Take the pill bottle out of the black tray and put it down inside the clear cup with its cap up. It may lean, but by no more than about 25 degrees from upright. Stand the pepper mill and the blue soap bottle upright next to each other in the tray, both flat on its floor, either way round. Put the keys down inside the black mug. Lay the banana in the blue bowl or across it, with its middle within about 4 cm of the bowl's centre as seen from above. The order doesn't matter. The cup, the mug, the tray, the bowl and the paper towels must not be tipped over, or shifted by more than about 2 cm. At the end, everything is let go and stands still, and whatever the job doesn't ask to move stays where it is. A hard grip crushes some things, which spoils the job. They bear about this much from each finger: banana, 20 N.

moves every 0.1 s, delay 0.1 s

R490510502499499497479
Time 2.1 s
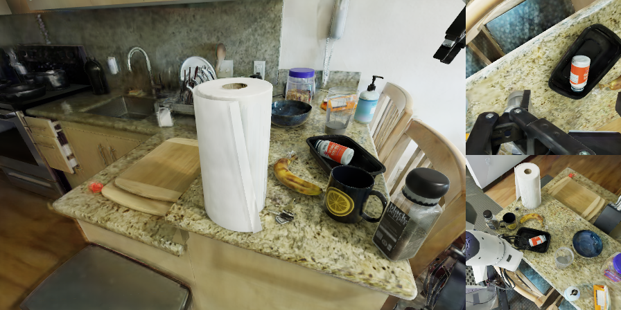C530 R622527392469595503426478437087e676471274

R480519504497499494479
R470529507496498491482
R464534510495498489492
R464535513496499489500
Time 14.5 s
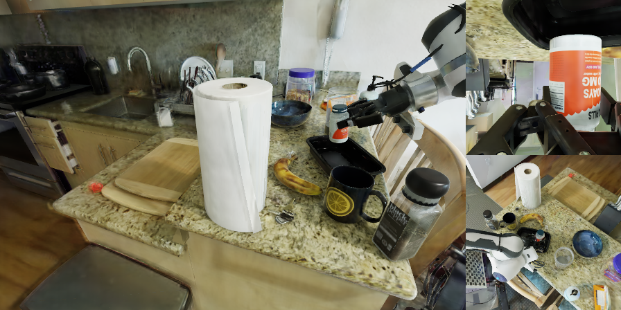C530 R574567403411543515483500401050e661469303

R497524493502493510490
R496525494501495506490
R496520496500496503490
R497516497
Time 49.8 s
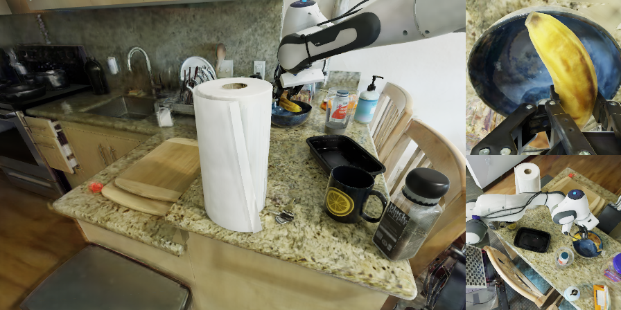C530 R548574468499593537402506482035e610506340

R497509516502506499500
R496505512502505499500
R496503509501504499500
R496501506501503500500
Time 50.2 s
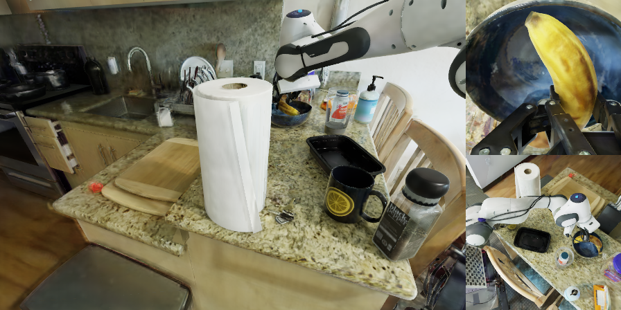C530 R548579472501593538401507486035e609511343

R496502504
R497502503
R497503503
R496503504
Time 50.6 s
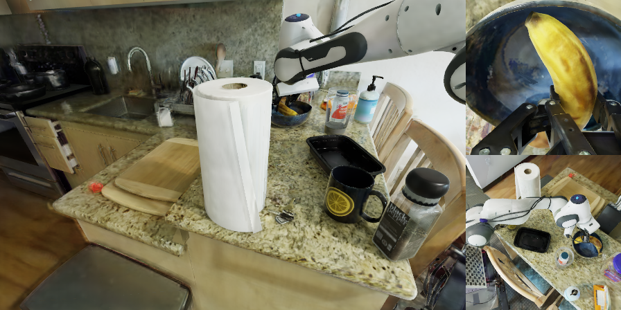C530 R548582472502593538401507486035e609513344

R496502503
R497500503
R497499503
R497498503
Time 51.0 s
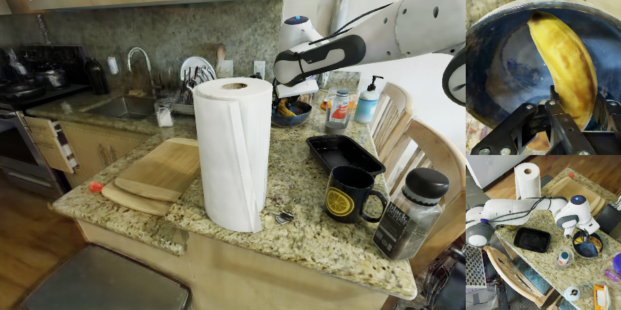C530 R548583472502593538401507486035e609513344

R497497503
R497497503
R497497502
R498497502
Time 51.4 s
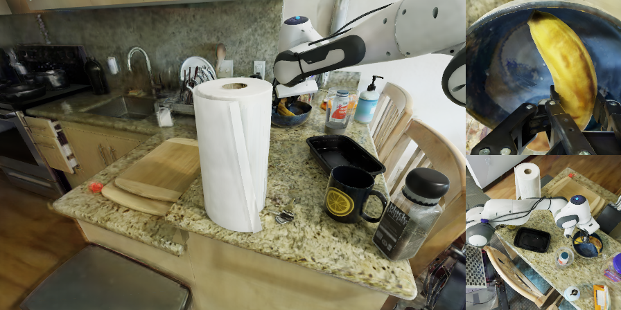C530 R547583473502592538401507487035e608514344

R498498501
R499498501
hold
hold
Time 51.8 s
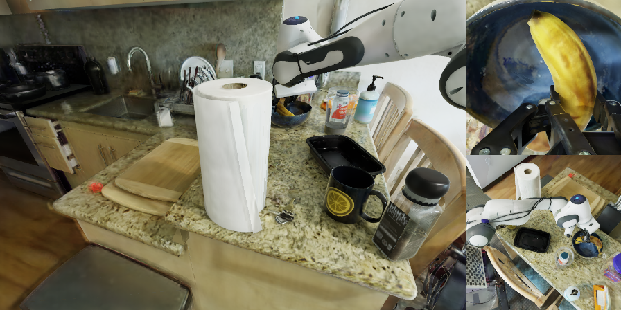C530 R546582473501592539401506488035e608514345

R502499498
R502499498
R502500498
R501500498
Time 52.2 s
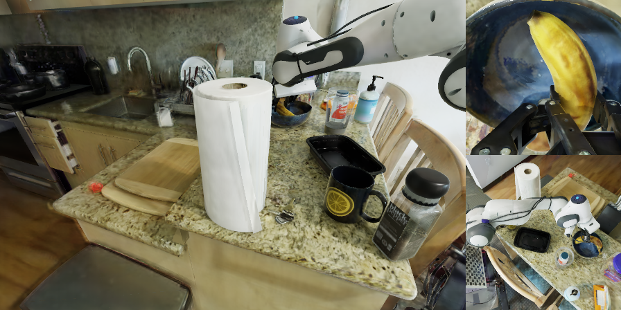C530 R547582473502592539401507488035e608515345

hold
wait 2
R501499499500500499515
R501499499500500499515
R501499499500500500513
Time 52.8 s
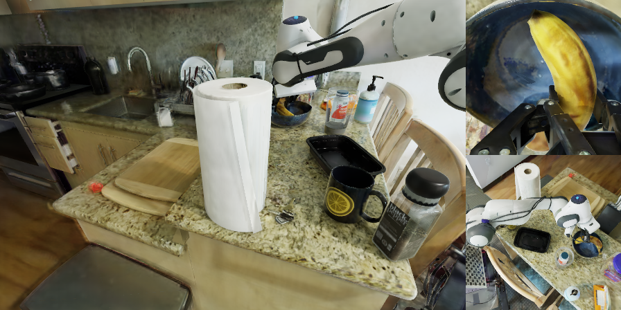C530 R547582473502592539401507488042e608515345

hold
hold
hold
hold
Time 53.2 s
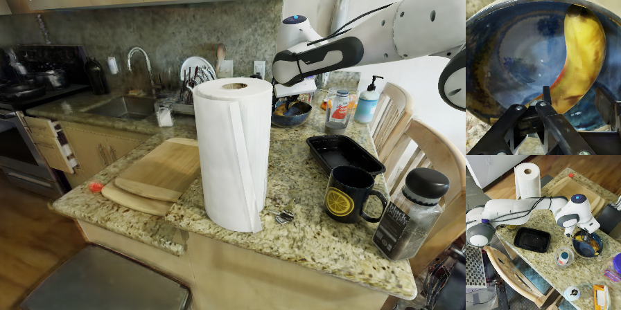C530 R547582473502592539401507488050e608515345

hold
hold
hold
hold
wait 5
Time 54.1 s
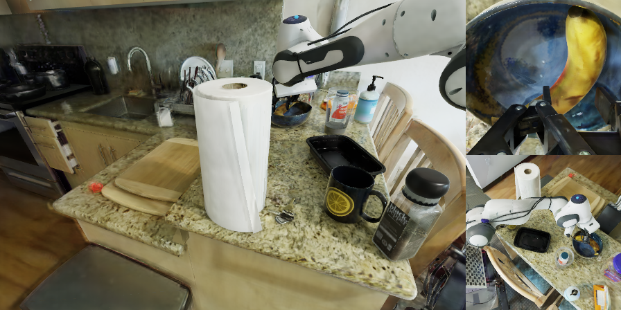C530 R547582473502592538401507489050e608514344

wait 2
R498501500
R498486500500498500500
R498472500
R498464488501489500500
R498462476501482499500
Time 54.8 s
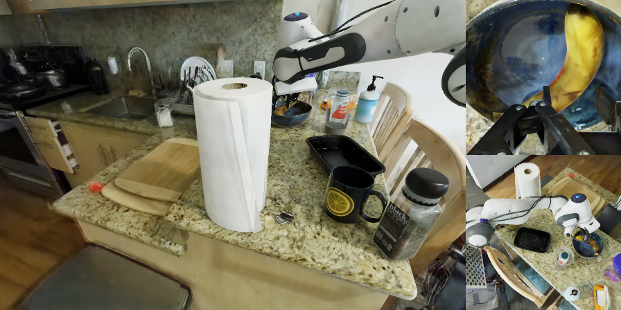C530 R547579473501592539401507488050e609512343

R499470462500477499500
R500479451500476499500
R503488452500479499500
R504493449500480499500
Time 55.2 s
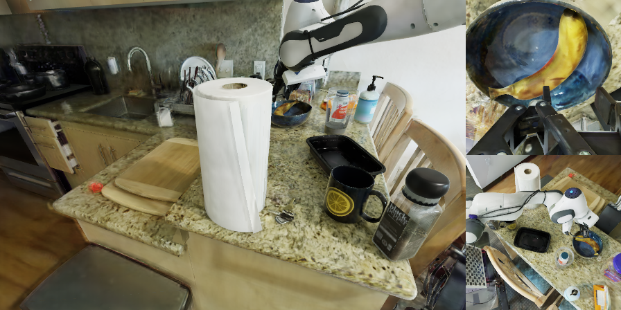C530 R544569466493591540405507469050e612501337

R505495447500480499500
R506495449500480500500
R507494449501480500500
R507493449501480500500
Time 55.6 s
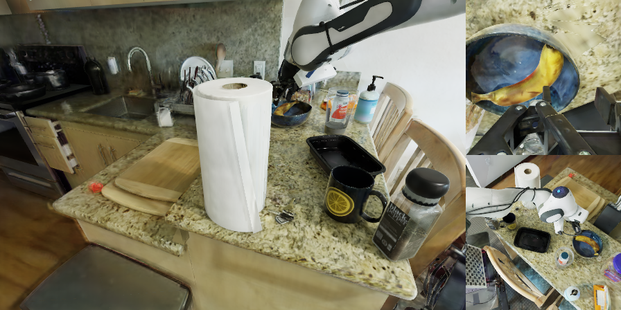C530 R543568451486591538413507451050e618489328

R507493449501481500500
R506494449501481501500
R505495449501481501500
R505496450501481502500
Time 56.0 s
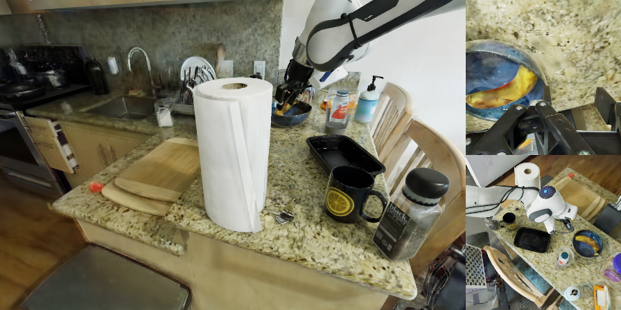C530 R543566436479591535424507435050e626480320

R505496464501486502500
R504496466501487503500
R503497465501487503500
R502498460501485503500
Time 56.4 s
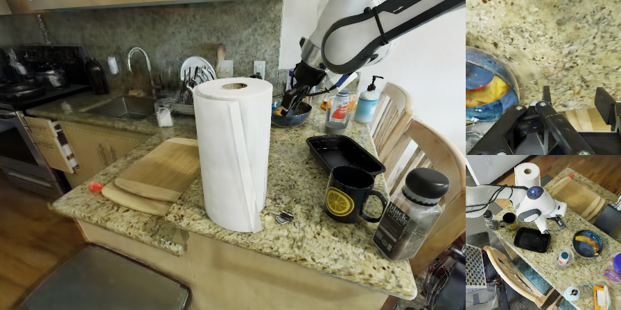C530 R543566422474591532435508424050e632475313

R502497469500488503500
R502497468500488503500
R501497467501487503500
R500498462501486503500
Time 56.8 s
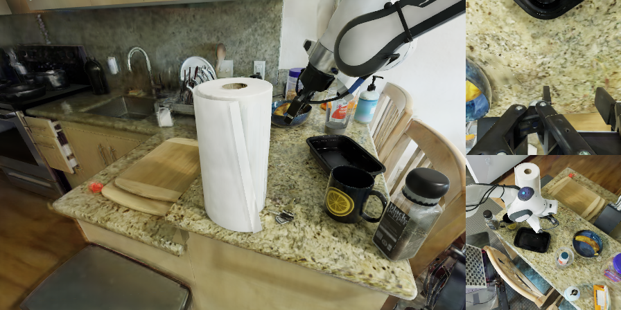C530 R543567410469591528447508416050e637472308

R500498470501489503500
R500498468501488503500
R499498467501487504500
R499498463501486504500
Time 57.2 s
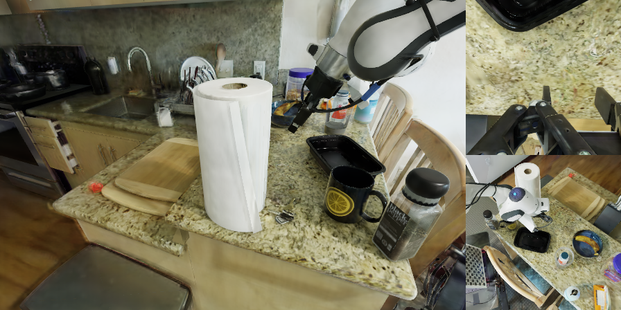C530 R542568398465591524459508409050e642470302

R499497472501489504500
R498497470501489504500
R498497468501488504500
R496498463501486504500
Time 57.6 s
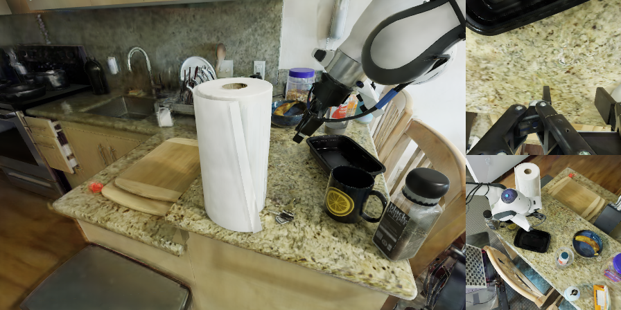C530 R542570386461590519471507404050e646468298

R496496472501489504500
R494497472501488504500
R493499470500487504500
R490501466500485504500
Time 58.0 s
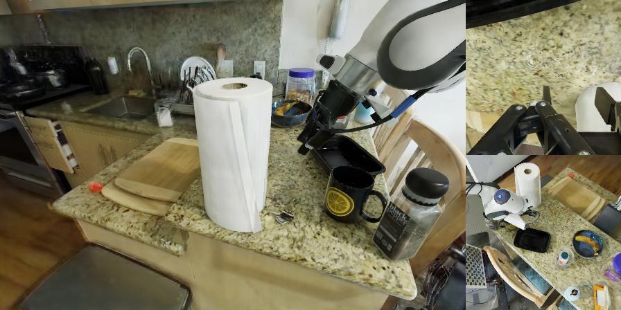C530 R541571373458590513485507401050e650468294

R491500475500488503500
R488501474499488503500
R486503473499487502500
R482505468498485502500
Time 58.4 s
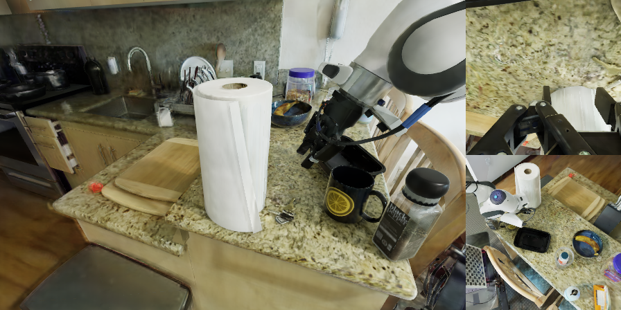C530 R540574362456590507499507400050e652467292

R484503476497488501500
R482505475497488501500
R480508476496488500500
R477510475496487500500
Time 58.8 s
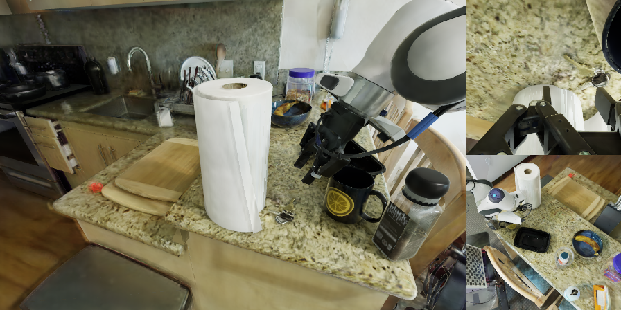C530 R537577351457590500513506401050e652467292

R477510479496489499500
R476509484497490499500
R476507490497492500500
R475504494497493500500
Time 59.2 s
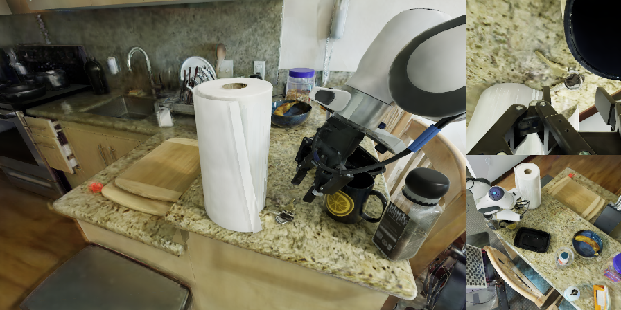C530 R535581342460591493525504403050e650468292

R476503498497495501500
R476501500497496501500
R477500501497496501500
R478499502497497501500
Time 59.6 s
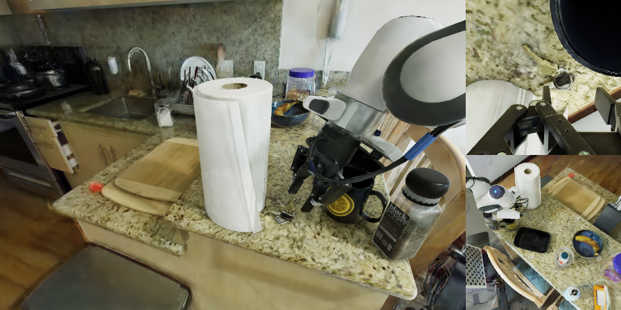C530 R533584338462592490531503405050e647468293

R478499502496497501500
R478499502496497501500
R479498504497498501500
R480497506497499502500
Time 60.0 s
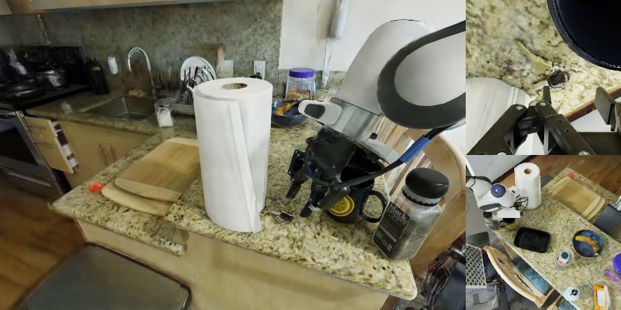C530 R531585335463592488534502406050e645468293

R481496507497500502500
R482495508497500502500
R482495509497500502500
R483494509498500502500
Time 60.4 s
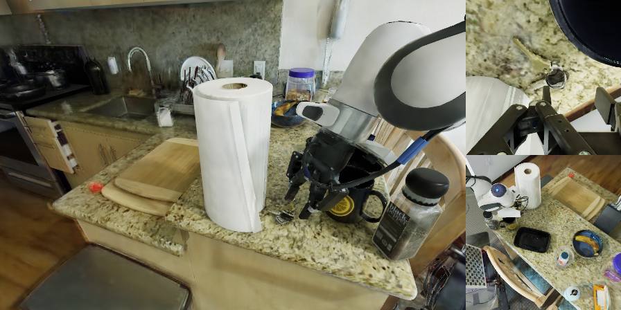C530 R531585335464592487535501406050e644468294

R484495510
R488496509
R493496507
R497497504
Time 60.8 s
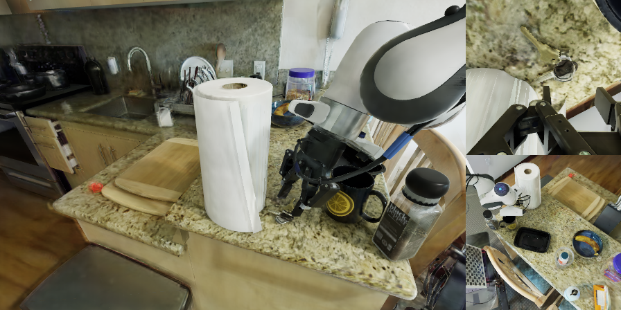C530 R527584336463592486535500406050e642469295

R500498501
R502498499
R503499499
R503499499
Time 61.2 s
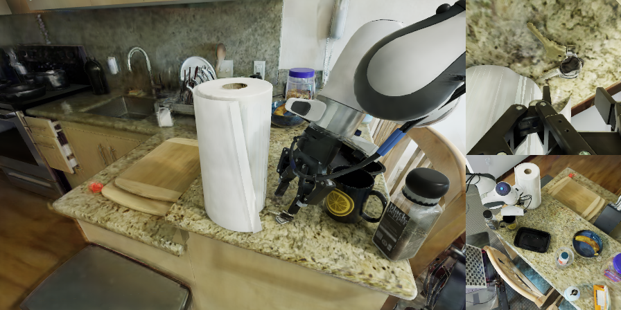C530 R526584337462591486535500406050e641469295

R503499499
R503499499
R503499499
R503499499
R503499499
R503499499
R503500498
R503500498
R502501499
hold
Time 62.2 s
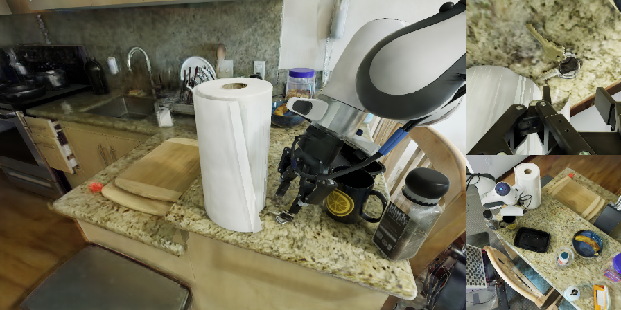C530 R526584337462591486535500406050e641469295

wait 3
R499503501500501500500
R498506501
R498509502500503500500
R497511503500503500500
R496513504500504501500
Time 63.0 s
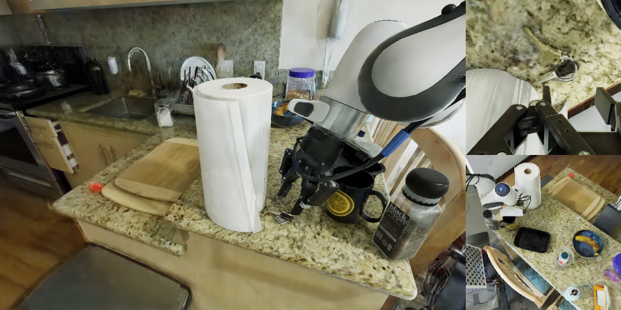C530 R527585337463592485535499406050e642469295

R494514505500504501500
R494513505501504501500
R494513505501503501500
R494513504
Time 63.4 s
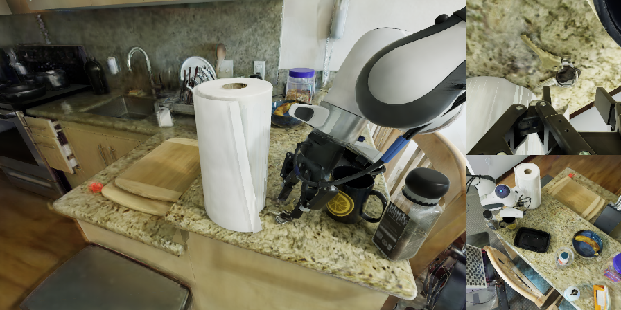C530 R527587337462591486533499405050e641469295

R494514503
R494515504
R494515504
R494514504
